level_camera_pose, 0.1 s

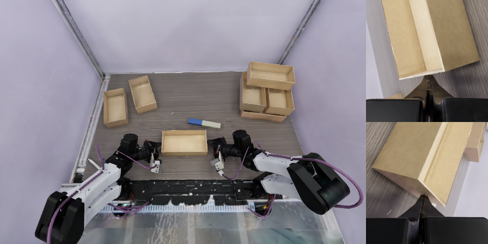R 108 805 333, -86 46 25, -36 -87 34, 0. L -133 802 323, 78 51 36, -25 79 -56, 0. Camera 856, -2 87 49, 100 3 0
R527701333414546525464413534000 L467700331578551536475579444000

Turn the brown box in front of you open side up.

R526700332410539521467410528000 L468699331582545534475583451000
